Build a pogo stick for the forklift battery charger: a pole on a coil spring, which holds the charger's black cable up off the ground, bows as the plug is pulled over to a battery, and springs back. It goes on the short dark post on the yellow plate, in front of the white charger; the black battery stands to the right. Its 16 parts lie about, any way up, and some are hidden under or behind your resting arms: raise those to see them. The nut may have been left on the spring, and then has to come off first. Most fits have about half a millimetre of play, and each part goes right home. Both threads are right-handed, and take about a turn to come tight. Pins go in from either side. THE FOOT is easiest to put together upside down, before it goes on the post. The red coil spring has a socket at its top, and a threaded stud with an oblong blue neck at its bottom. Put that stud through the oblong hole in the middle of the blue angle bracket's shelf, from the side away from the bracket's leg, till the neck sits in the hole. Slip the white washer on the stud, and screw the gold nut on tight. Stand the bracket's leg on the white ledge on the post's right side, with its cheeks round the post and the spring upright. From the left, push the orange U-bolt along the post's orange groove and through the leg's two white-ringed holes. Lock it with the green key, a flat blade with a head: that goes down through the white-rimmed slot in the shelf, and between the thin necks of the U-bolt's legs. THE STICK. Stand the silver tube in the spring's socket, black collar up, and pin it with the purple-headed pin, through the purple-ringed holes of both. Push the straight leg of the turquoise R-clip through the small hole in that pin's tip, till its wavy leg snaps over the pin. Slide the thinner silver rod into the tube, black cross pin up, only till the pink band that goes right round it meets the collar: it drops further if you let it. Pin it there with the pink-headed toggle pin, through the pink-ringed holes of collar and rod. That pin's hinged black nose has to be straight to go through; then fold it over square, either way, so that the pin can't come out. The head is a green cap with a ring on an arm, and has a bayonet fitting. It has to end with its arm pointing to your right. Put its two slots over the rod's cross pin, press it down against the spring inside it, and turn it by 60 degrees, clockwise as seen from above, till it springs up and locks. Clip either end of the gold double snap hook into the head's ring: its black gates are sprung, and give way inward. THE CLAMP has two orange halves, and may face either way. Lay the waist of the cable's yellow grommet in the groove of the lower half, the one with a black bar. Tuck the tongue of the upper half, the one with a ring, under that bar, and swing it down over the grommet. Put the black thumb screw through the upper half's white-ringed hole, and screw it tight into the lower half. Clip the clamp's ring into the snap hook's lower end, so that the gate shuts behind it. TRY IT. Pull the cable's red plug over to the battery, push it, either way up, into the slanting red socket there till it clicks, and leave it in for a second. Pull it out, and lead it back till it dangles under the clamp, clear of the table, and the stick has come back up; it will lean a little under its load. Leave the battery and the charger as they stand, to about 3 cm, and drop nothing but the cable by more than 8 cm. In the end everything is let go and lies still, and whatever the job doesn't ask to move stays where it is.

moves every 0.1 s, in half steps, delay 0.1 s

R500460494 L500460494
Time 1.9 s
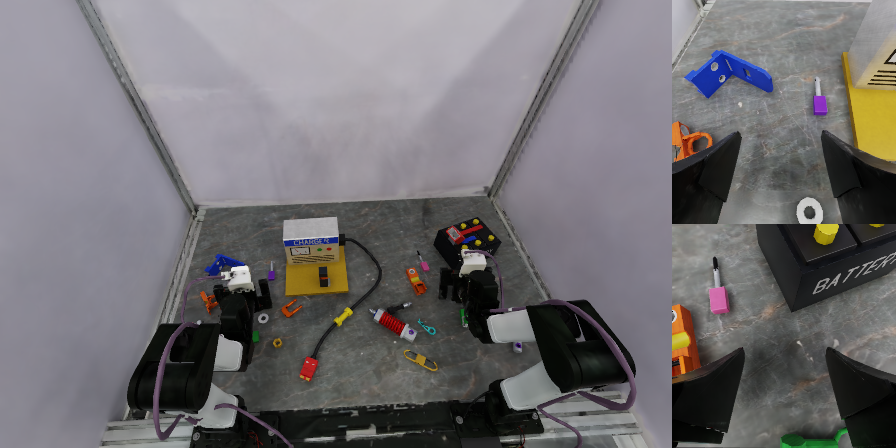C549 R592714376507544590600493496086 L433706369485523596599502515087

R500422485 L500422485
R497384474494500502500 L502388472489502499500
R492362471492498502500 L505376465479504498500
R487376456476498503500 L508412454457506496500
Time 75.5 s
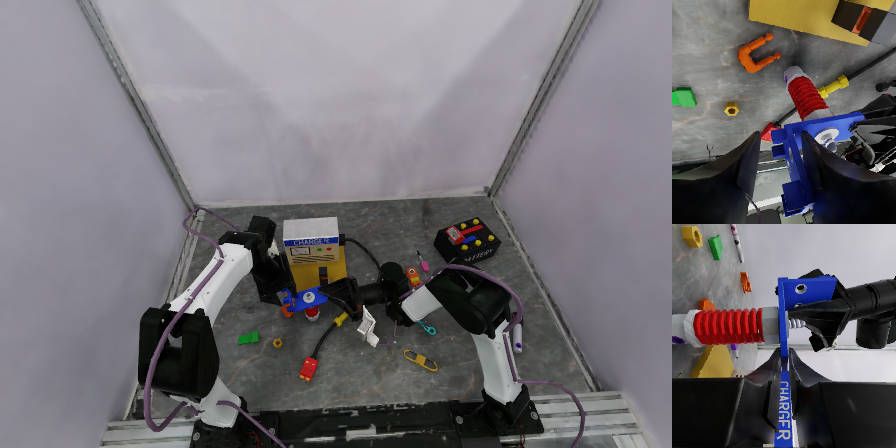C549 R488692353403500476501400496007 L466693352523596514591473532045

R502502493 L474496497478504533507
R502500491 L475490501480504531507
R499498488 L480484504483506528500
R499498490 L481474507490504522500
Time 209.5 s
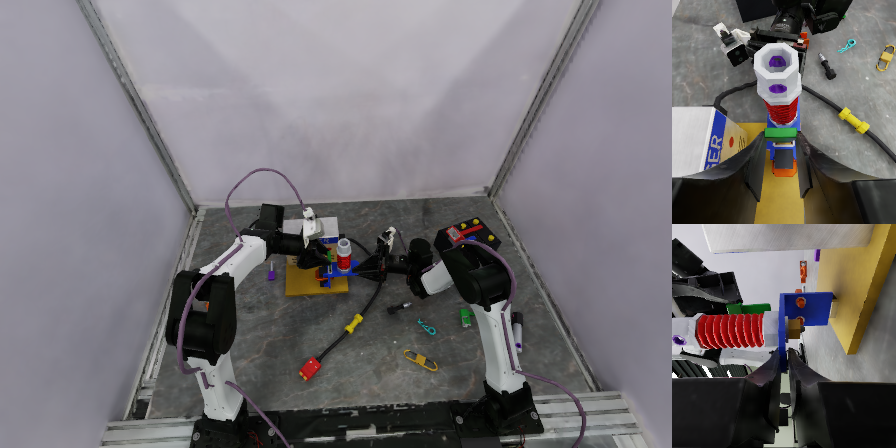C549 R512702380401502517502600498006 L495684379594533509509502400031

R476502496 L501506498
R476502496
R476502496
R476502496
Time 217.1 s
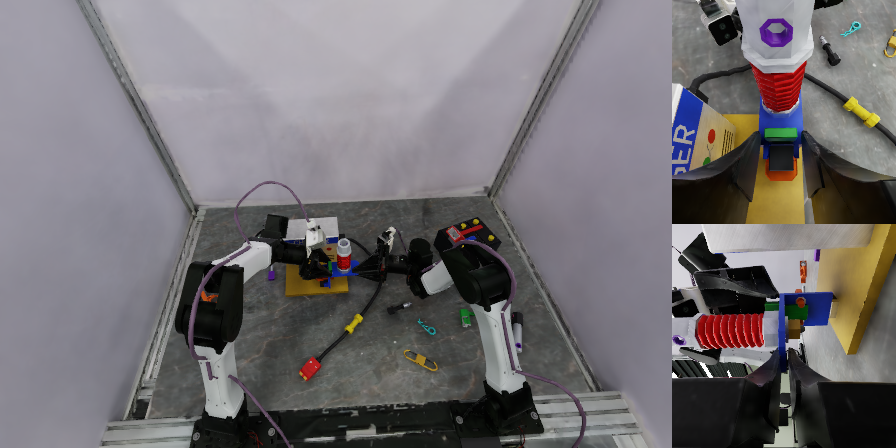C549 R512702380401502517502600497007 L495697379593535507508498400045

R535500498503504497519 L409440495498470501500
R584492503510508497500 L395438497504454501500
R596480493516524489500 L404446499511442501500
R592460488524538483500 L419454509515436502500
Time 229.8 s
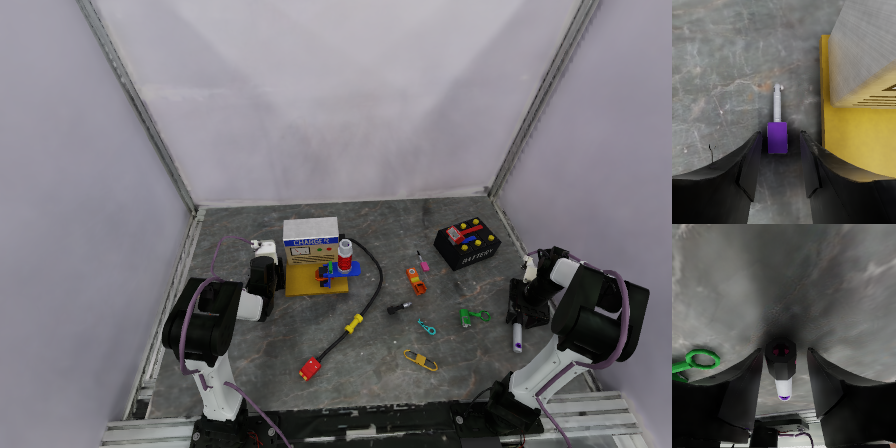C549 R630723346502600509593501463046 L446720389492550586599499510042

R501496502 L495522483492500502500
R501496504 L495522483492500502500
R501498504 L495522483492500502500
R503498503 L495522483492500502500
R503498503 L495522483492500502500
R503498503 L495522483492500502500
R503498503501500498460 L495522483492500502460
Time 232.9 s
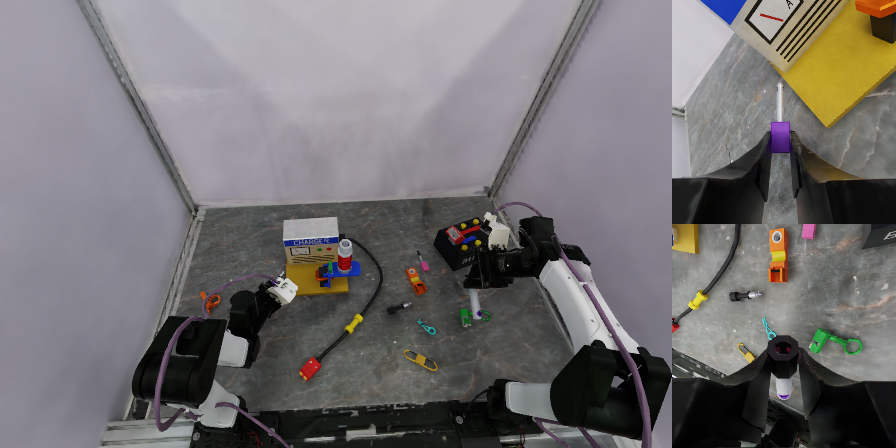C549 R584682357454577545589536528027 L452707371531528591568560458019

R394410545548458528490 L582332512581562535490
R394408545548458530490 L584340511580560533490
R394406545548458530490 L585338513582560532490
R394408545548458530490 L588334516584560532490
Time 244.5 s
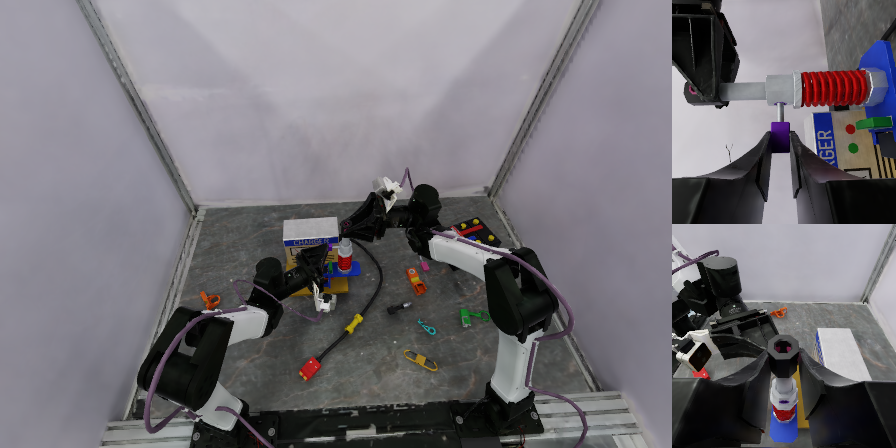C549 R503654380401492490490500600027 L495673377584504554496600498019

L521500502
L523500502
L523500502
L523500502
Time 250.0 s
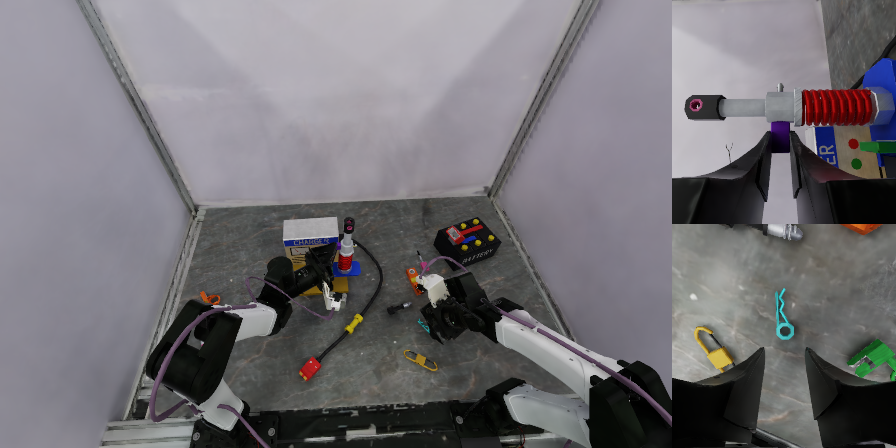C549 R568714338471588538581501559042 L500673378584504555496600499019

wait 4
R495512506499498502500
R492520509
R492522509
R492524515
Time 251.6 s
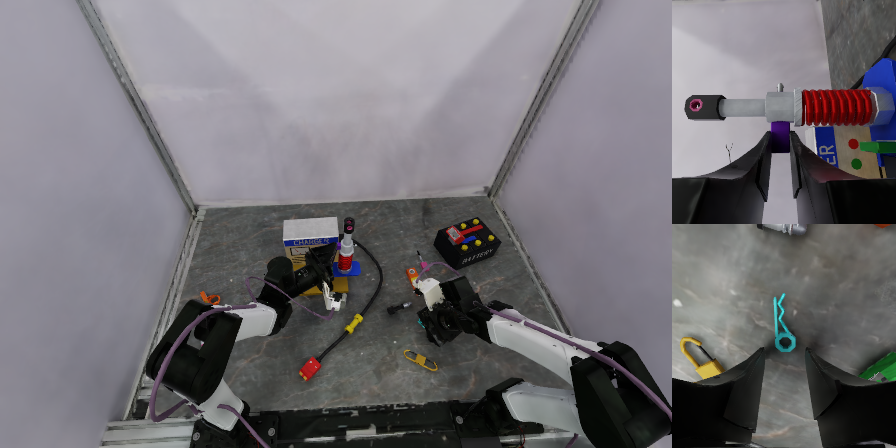C549 R567721339472589536581502559042 L500673378584504555496600499019

R489502512503496503500
R490502509503496503500
R490502509
R492502509
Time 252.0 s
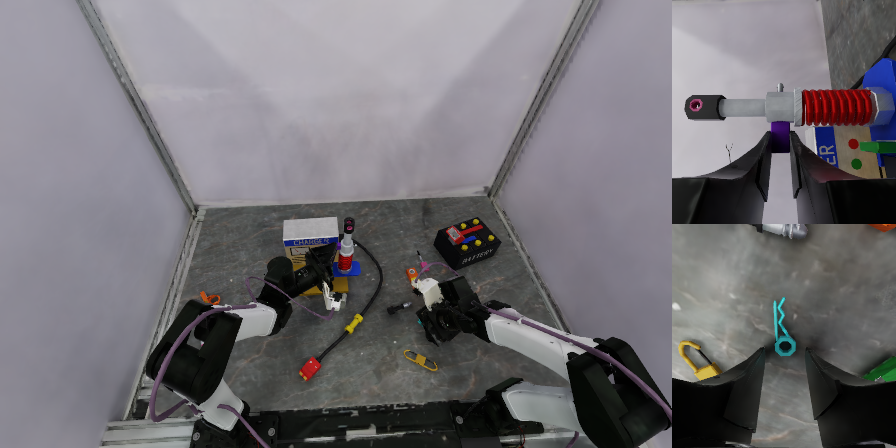C549 R567722339472589536581502559042 L500673378584504555496600499019

R493502506
R495502504
R496500501
hold
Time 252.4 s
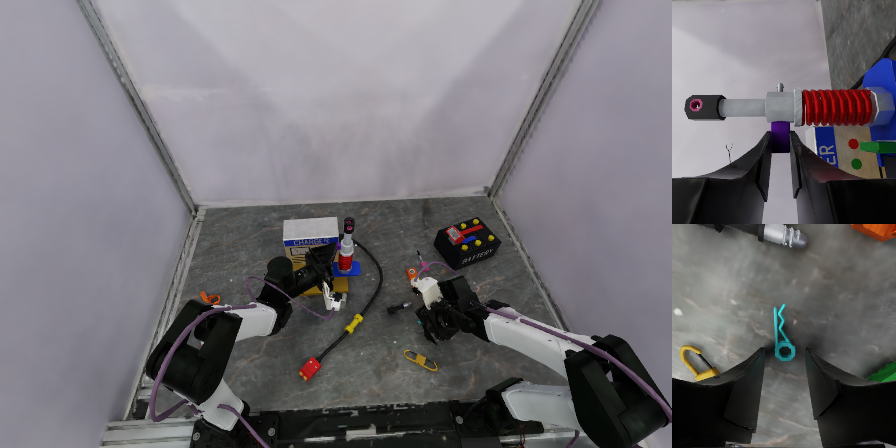C549 R566722340470588537580502559042 L500673378584504555496600499019

hold
hold
R499502498500500500460
R499502498500500500460
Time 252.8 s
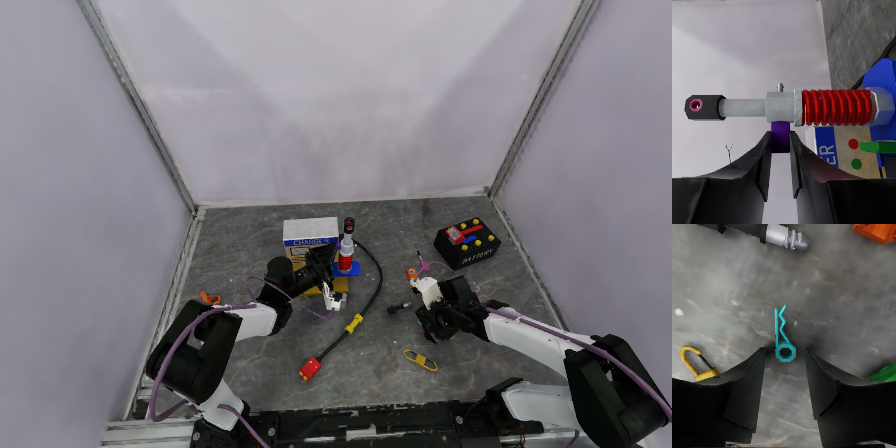C549 R566722341470588537580502560035 L500673378584504555496600499019

R501502498498500501472
R501500498498500501481
R501500498498500501481
R501502498498502501481
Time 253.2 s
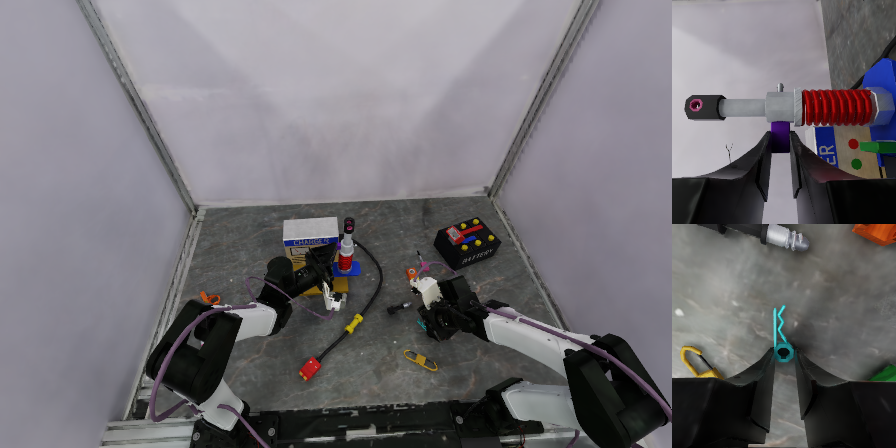C549 R565722341470588537580502560020 L500673378584504555496600499019

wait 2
R501470498
R501440498
R501442498
R500446508
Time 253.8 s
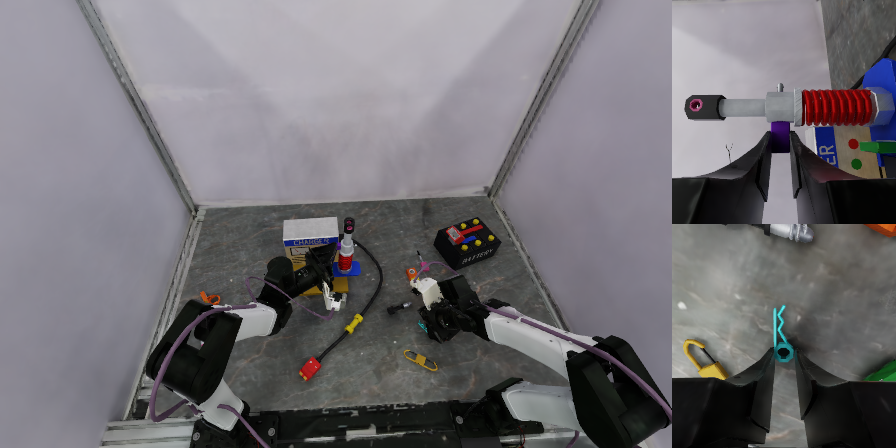C549 R566721339470589535580503560020 L500673378584504555496600499019

R499466511506502500490
R500478506
R498476513506502500490
R497476518509502502490
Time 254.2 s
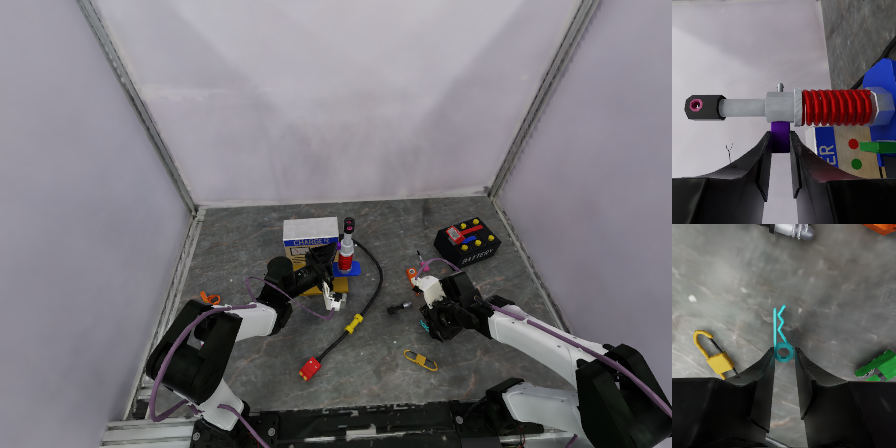C549 R566718338470590533579504561020 L500673378584504555496600499019

R495476520509502502490
R497480518509502502490
R499488511
R501496504
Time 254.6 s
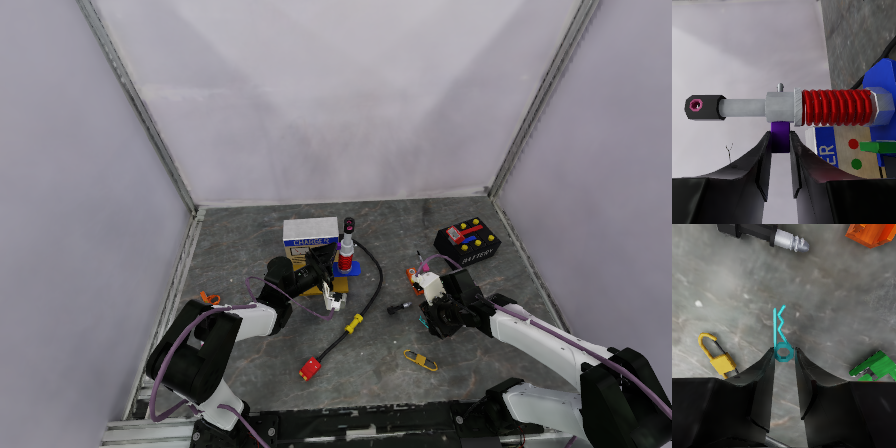C549 R565715340469588536579503561020 L500673378584504555496600499019

hold
hold
hold
hold
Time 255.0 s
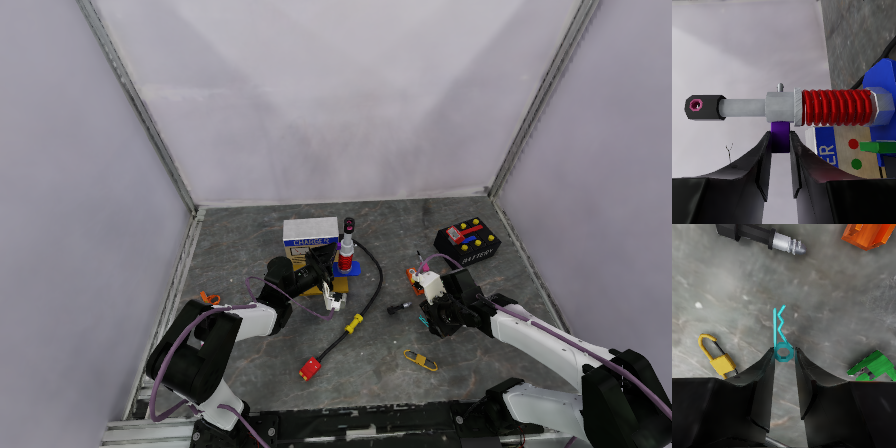C549 R565714340470588537580502560020 L500673378584504555496600499019

hold
R484484509485512506490
R470468519472524512490
R456454529459534516490
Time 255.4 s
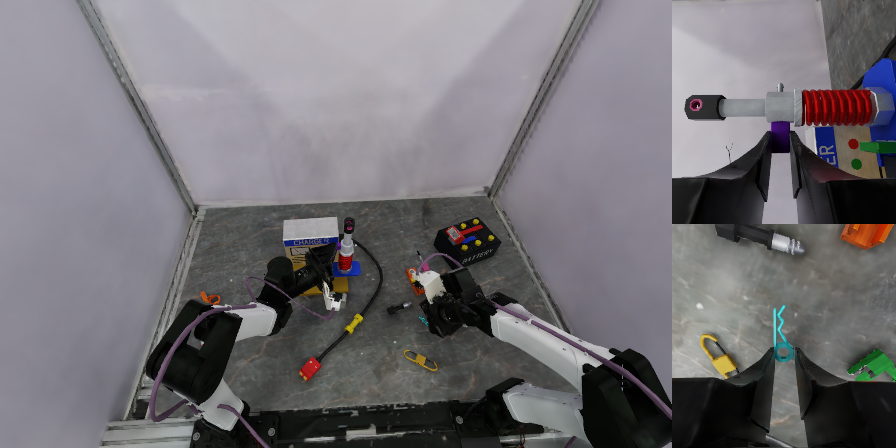C549 R565713341470588536581504558020 L500673378584504555496600499020

R453454524452540520490
R454460507443542520490
R458464498440546522490
R460462497438546522490
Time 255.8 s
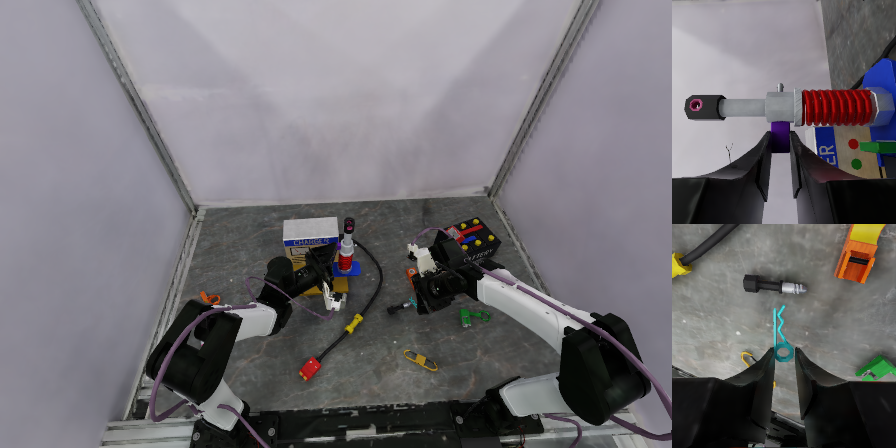C549 R557703350467591527589519542020 L500673378584504555496600499020

R458462500436548523490
R456460500436548523490
R456458500436546523490
R456456498436546523490
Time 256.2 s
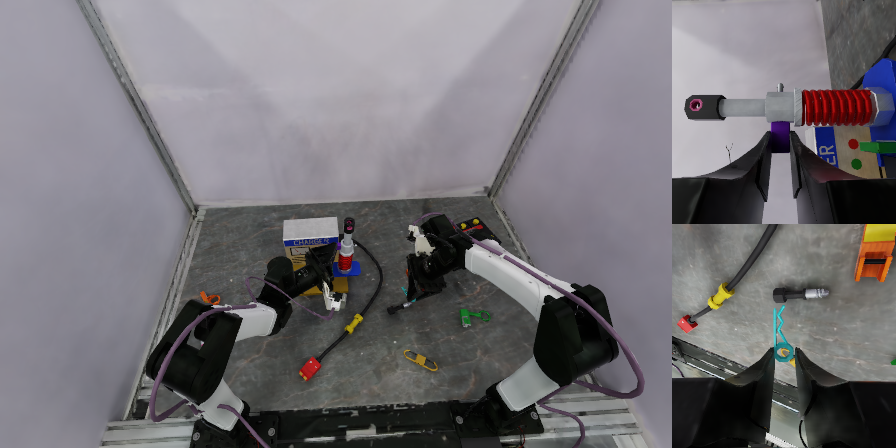C549 R549696355462592513592536515020 L500673378584504555496600499020

R456454498434546523490
R454454501434548523490
R453452503434548523490
R453452503434548523490
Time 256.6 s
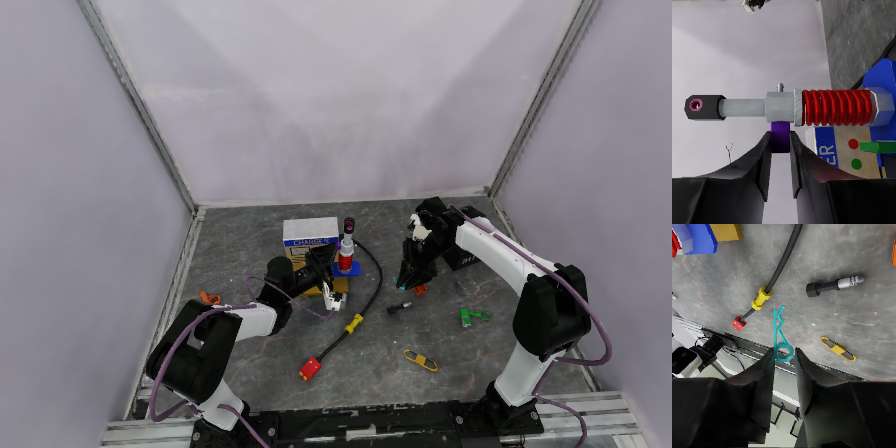C549 R542687359455589501588545486020 L500673378584504555496600499020

R454450505434548523490
R452448508432548526490
R453446509432548526490
R452446514432548526490
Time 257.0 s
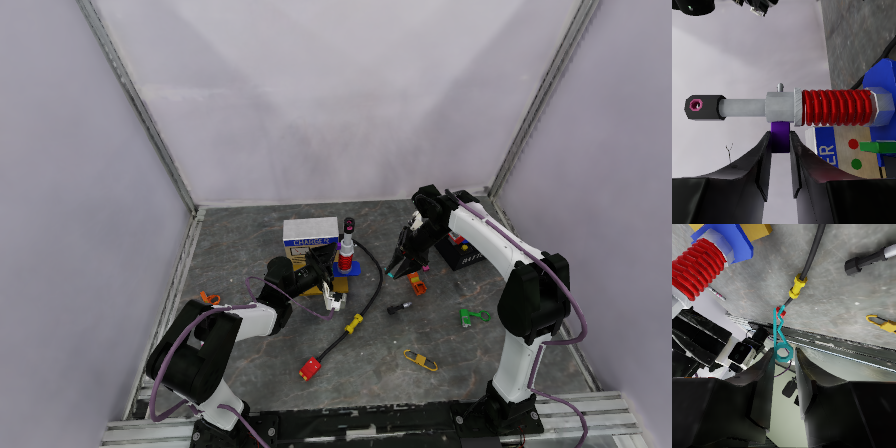C549 R535680362446584493579547461020 L500673378584504555496600499020

R453444516432546526490
R451444518432546526490
R452444520431548526490
R450444523431548526490
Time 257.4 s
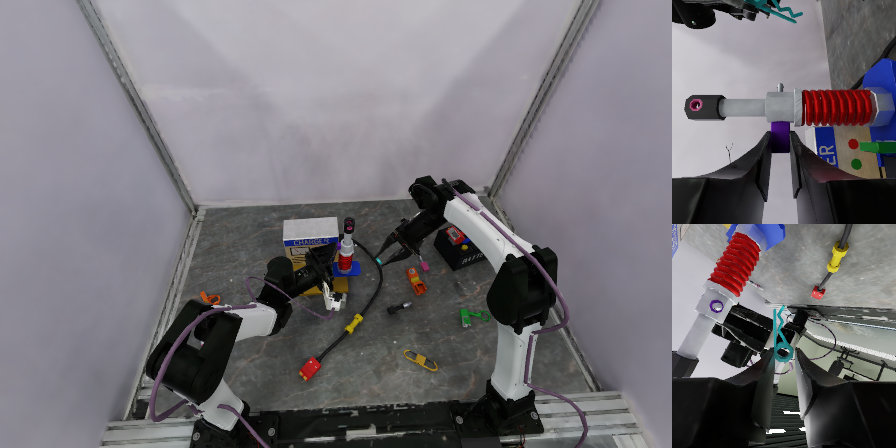C549 R527671367434574487560541432020 L500673378584504555496600499020

R449442525431548526490
R448440528433546528490
R444440531436546529490
R444448535436546529490
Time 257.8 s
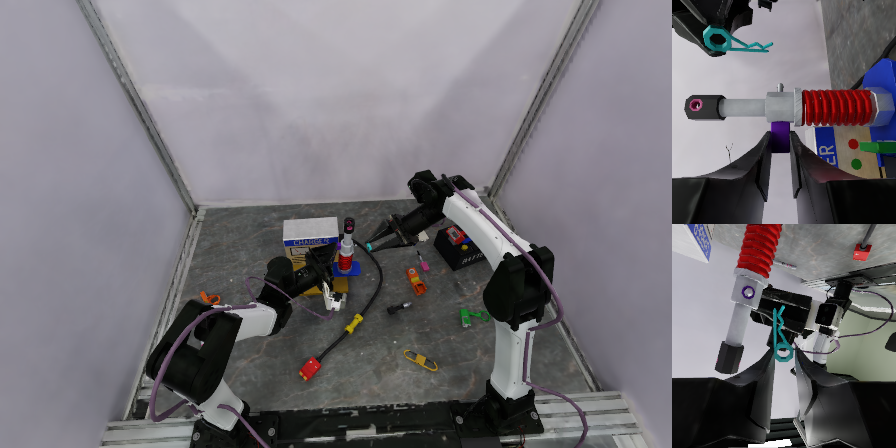C549 R521662372424564486538526411020 L500673378584504555496600499020

R440450536438544530490
R454492522451530525490
R471528508465518516490
R487526498479508512490
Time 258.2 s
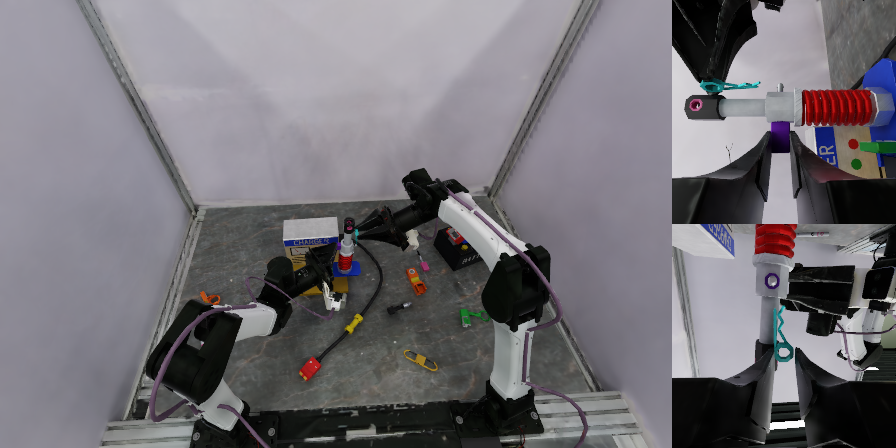C549 R514660378416554489516505401020 L500673378584504555496600499020

R494504493491502511490
R495484491497498511490
R498486486496498509490
R497486484496496509490
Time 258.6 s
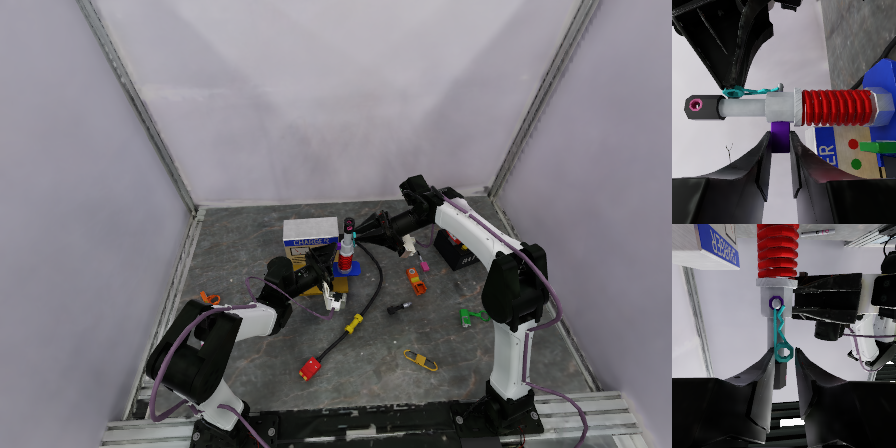C549 R513664379415552490513501401020 L500673378584504555496600499020

R499488482496496509490
R499488484496496507490
R500488485496496507490
R499488490497498505490
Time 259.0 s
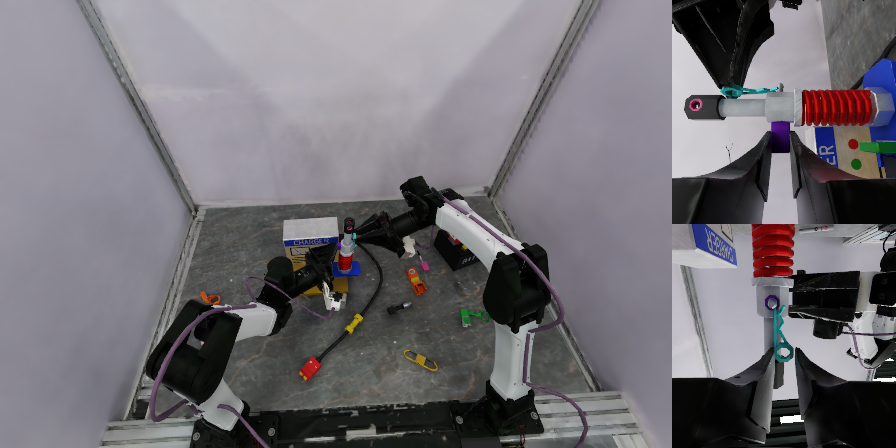C549 R513664378415551489513500401020 L500673378584504555496600498020

R498492492
R498492492
R499494496
R497496497
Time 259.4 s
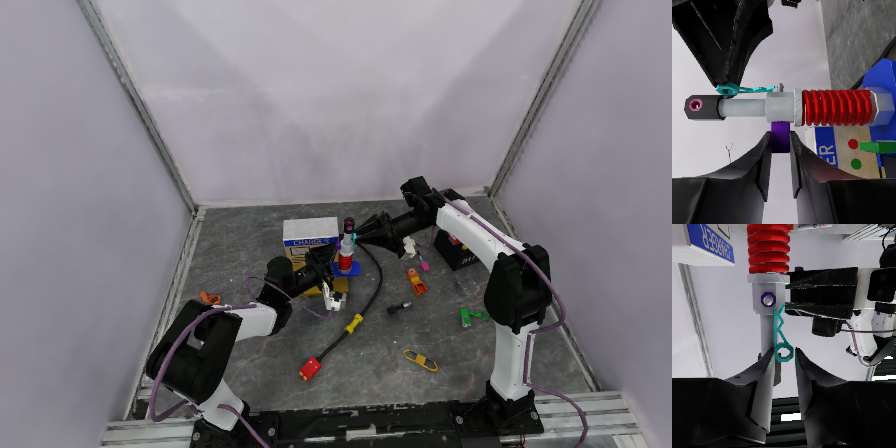C549 R513663377414550488513500401020 L500673378584504555496600498020

R497496497
R498496499
hold
hold
R501504502
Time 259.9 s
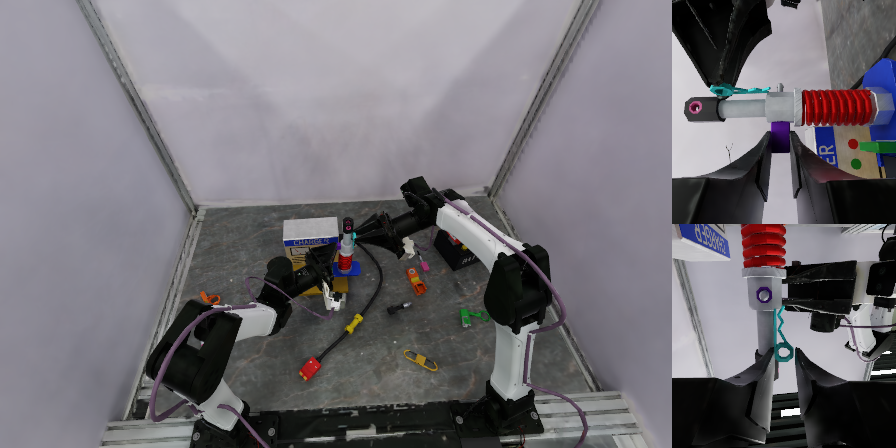C549 R512662377413547487514499401020 L500673378584504554496600498020

R501504504
R501504502
R501504504
R501504502
R502506506
R503508510503500495490
R503508512505498494490
R506510515505498494490
R506512519505498494490
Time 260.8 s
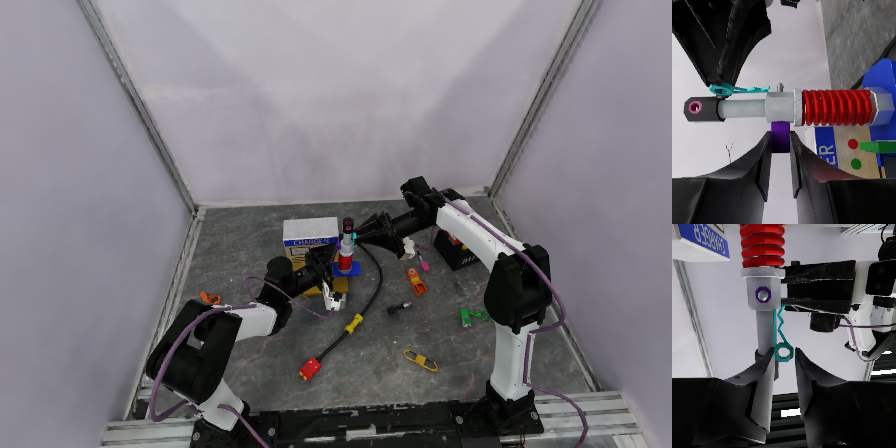C549 R512662377413548487514498401020 L500673378584504554496600498019

R507520523505498494490
R507530523500498494490
R507536523498500492490
R506542521495500491490
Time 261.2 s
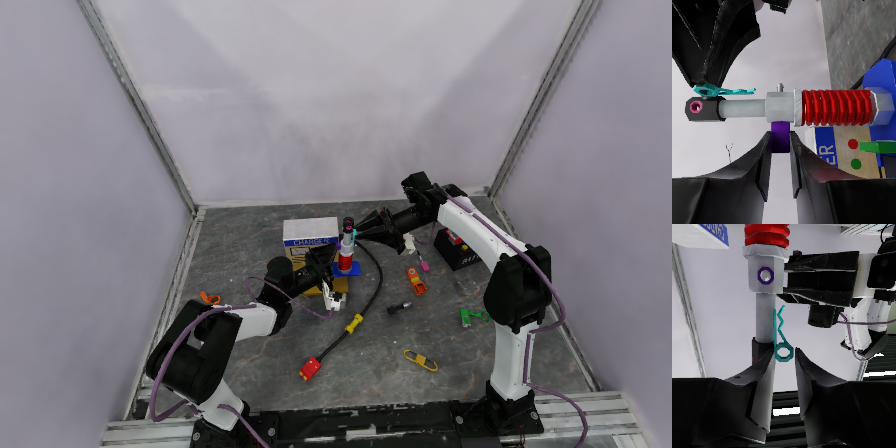C549 R512658377413548487516503401020 L500673378584504554496600498019

R506542521496502493490
R506540521496502493490
R506540521496502493490
R506536519496502493490
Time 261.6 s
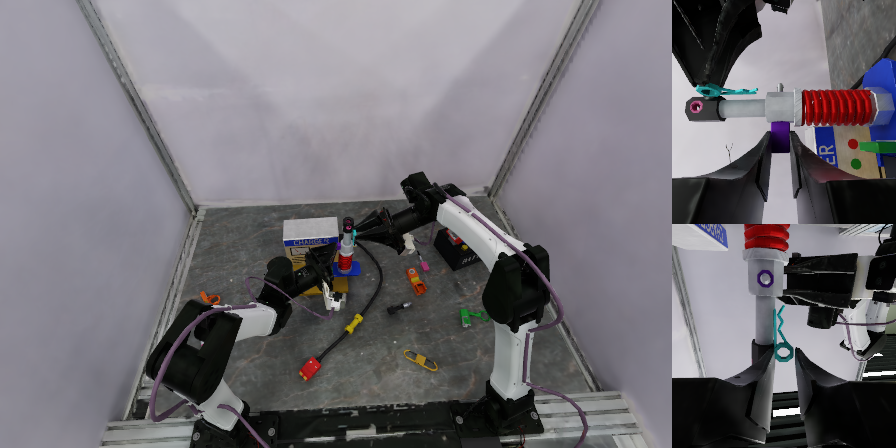C549 R512659377413548486517503402020 L500673378584504555496600498019

R504526515498502494490
R505514511
R505514511501504496490
R505514511501504496490
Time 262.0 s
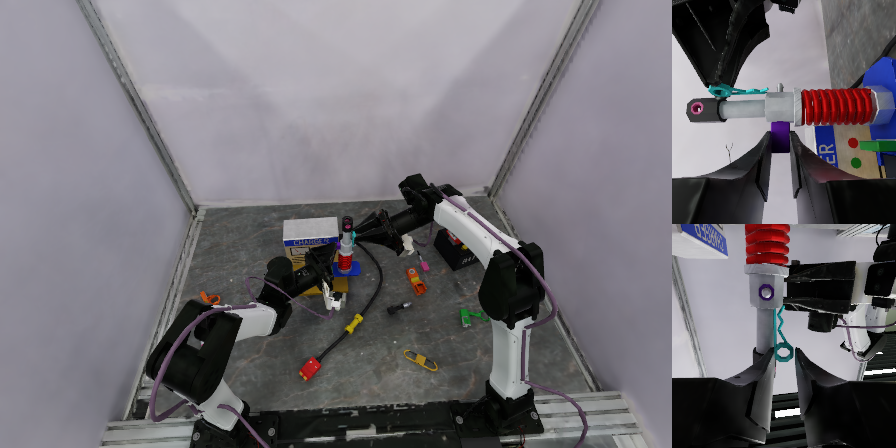C549 R512661378414548485518501402020 L500673378583504555496600498019

R505514509501504496490
R505514509
R505512509
R504512507
R502510506
R498496492
R497492490
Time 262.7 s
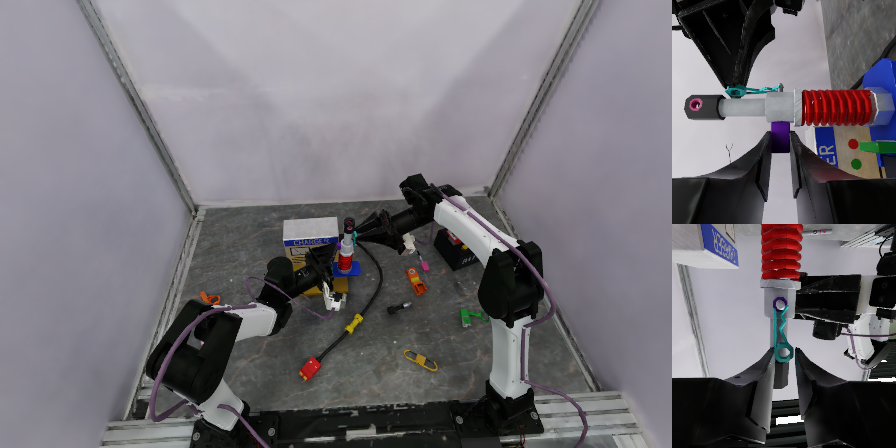C549 R513664380415551488516502401020 L500673378584504555496600499019

R497492490
R497492490
R498490492
R498490492
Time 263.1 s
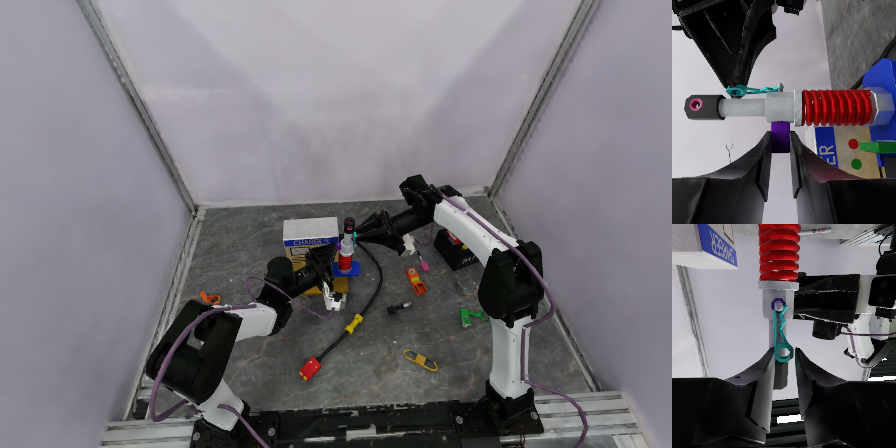C549 R513664380415551487516501401020 L500673378584504555496600499019

R498490492
R498490492
R500488492
R502486493
R504486493501498504490
R506482492
R508482491500498506490
R508480491500498506490
R508480491500498506490
R508480491
R508484491
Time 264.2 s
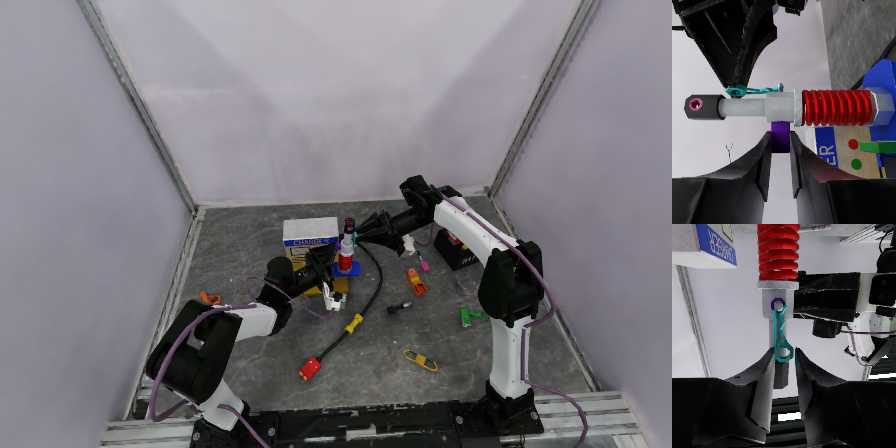C549 R513664380414549486516500401020 L500673378584504554496600499019

R508486493
R508488493
R507488494
R507488494
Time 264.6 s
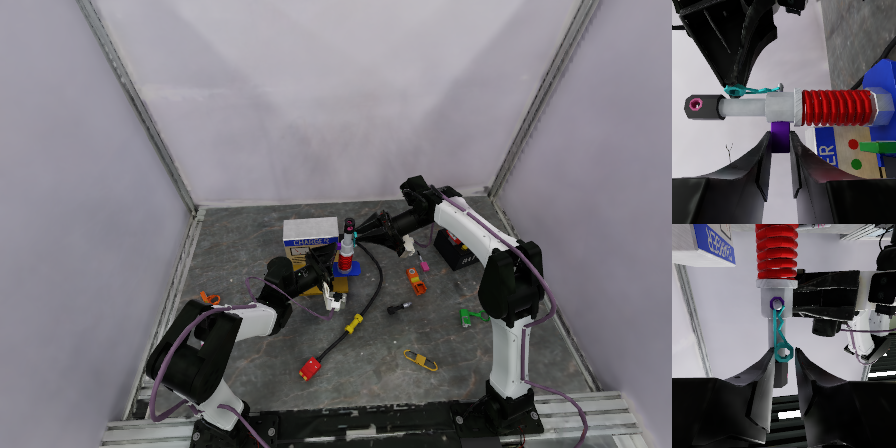C549 R513664379414549486516500401020 L500673378584504554496600499019

R507488494
R507488494
R507488494
R507488494
R505488496
R501488498
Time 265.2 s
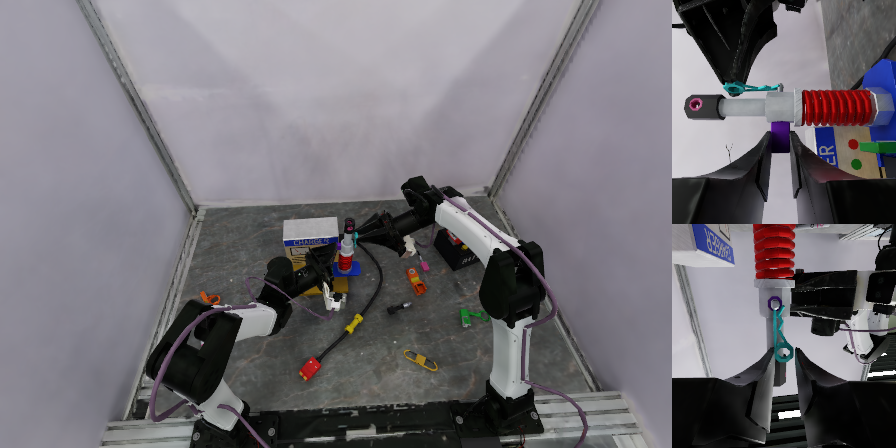C549 R514664379414549486516500401020 L500673378584504554496600499019

R500490500
R498492501
R498494501
R498494501
R498494501
R498494501
R498494501
R499496502
